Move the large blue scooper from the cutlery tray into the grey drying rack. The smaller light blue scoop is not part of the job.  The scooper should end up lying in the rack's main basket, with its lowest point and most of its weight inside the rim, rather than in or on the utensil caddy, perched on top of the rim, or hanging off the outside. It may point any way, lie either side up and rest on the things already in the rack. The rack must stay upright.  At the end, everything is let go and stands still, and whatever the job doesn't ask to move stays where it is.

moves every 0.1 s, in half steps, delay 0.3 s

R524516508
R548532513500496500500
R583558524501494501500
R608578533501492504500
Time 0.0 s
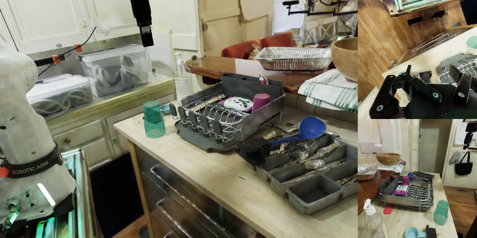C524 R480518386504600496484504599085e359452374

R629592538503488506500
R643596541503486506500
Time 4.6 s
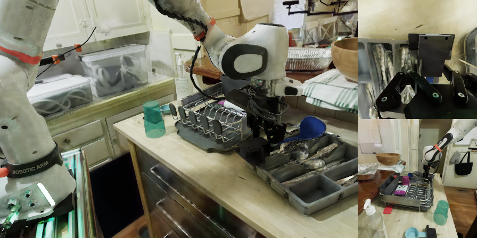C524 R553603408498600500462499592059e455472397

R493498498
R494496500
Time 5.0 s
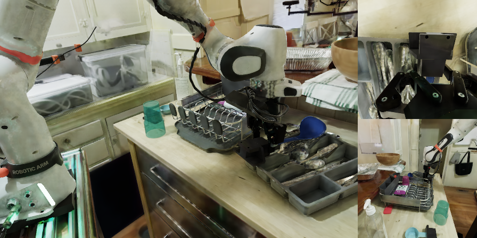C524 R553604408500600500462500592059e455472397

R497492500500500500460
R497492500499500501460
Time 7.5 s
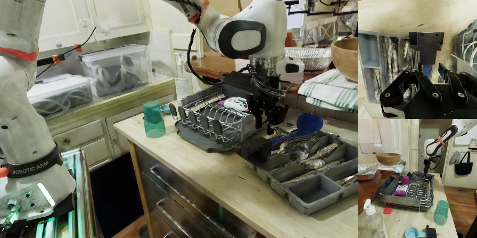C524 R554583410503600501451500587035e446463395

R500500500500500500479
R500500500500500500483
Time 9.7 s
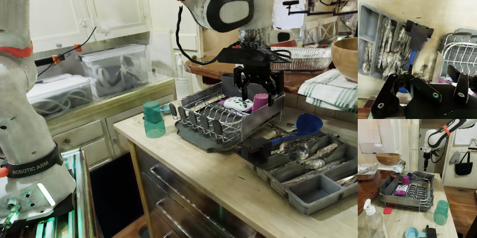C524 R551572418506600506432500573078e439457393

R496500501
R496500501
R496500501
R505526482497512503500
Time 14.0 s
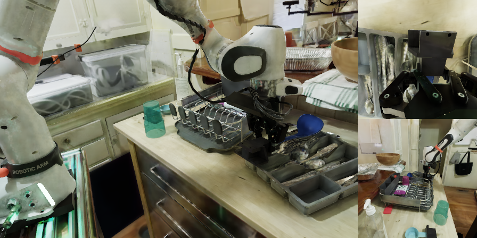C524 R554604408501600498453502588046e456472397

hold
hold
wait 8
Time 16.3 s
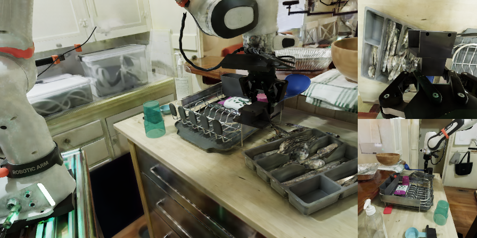C524 R551573418508600504429503570046e440458394

R468502615519438485490
R468500618519438482490
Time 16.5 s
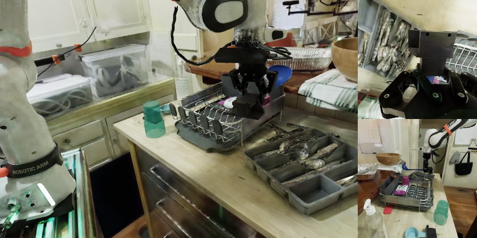C524 R547571427508599508418502558046e437456394

R468504623519440482490
R468508626519442482490
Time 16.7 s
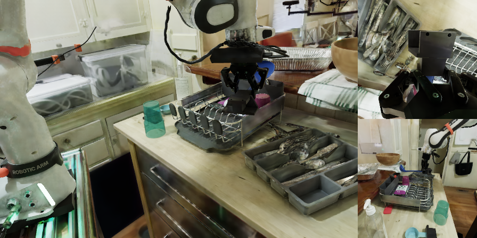C524 R543571436509599513410502545046e435455395

R472522614515454486490
R480536598515466489490
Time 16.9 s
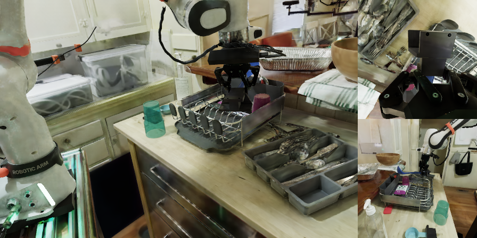C524 R540572445510598518405504530046e434455396

R495544571512482492490
R507552551510490493490
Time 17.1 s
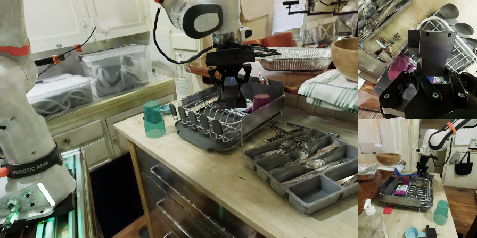C524 R536573455510597522402506517046e434454397

R517540533509496495490
R523526522507498496490
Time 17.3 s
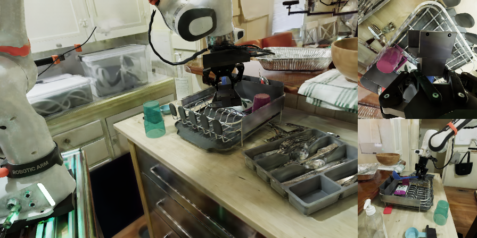C524 R532575460509597524401507510046e434455398

R526512516507500496490
R525504515507500496490
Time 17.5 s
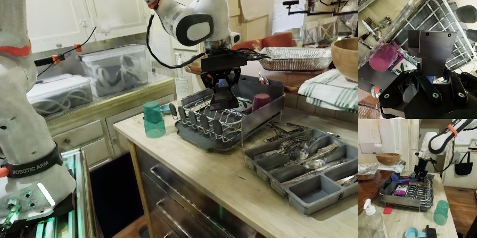C524 R531578462509597524401507509046e436456399

R526502516507500496490
R525502515507500496490
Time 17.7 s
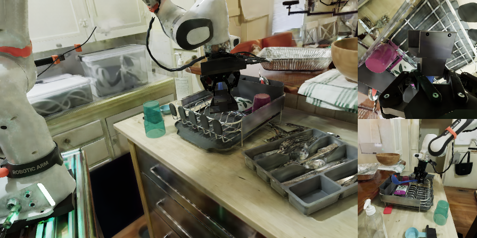C524 R531580462509597524401507509046e436456399

R522502515507498496490
R519504512
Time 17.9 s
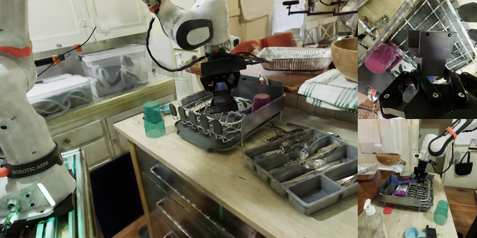C524 R532580462510596525401508509046e437456399

R514504509
R508502506
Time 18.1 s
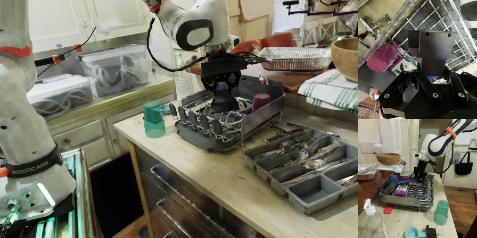C524 R533580463511596526401509509046e437457399

hold
hold
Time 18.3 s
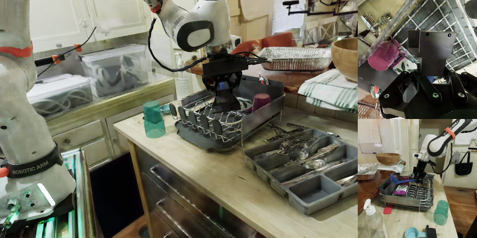C524 R534580464511596527401509509046e438457399

R497496497
R497498497
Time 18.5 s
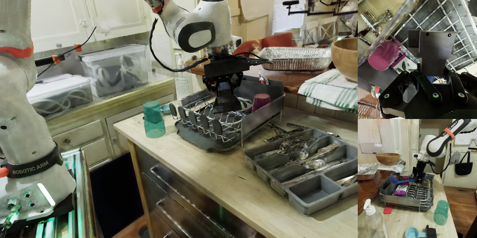C524 R535580465511595528401509509046e439458399

R496498496
R494498497
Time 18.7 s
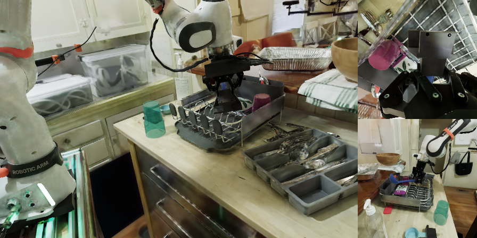C524 R535580465511595528401509509046e439458399

R494498497
R496498498
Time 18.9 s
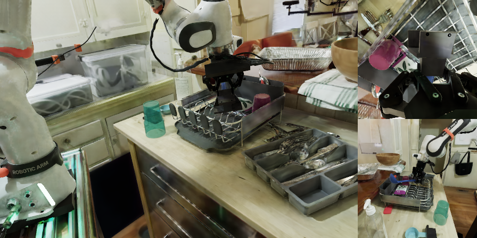C524 R535580465511595528401509509046e439458399

R494498497
R496498496
R496498496
R496498496
R494498497
R494498497
R494498497
R492518494
R488536493499502501490
R488550493
R495560494501502499490
R496560496
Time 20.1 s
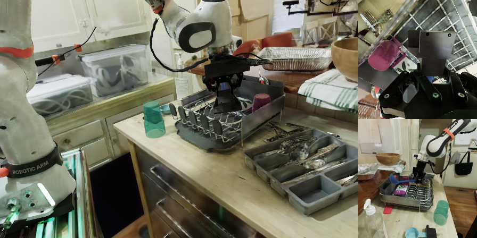C524 R534581464510596528401508509046e439458399

R497558494
R495550494
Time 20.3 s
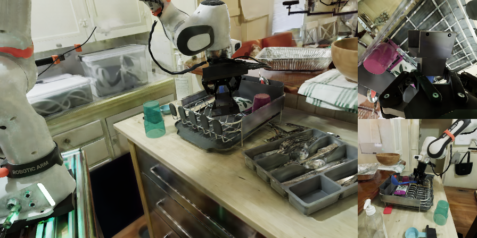C524 R532584463510596527401508509046e439458399

R492542491
R496528496
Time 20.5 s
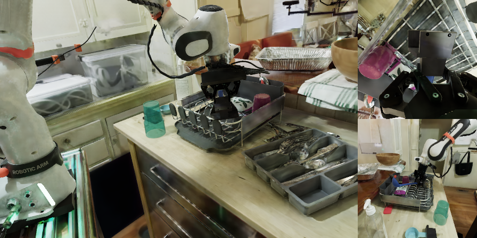C524 R531588462510596527401508509046e440459399

R493526496
R494524497500500500490
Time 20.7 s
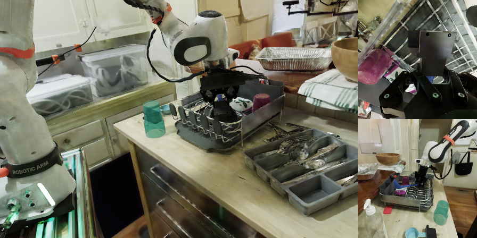C524 R530591461511596527401508509046e441460399

R496524498
R499524499497500503490
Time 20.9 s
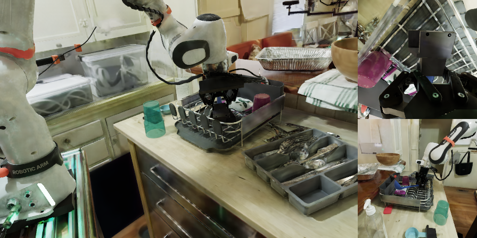C524 R529592460510596527401508509046e442460399

R503526500496500504490
R504524502
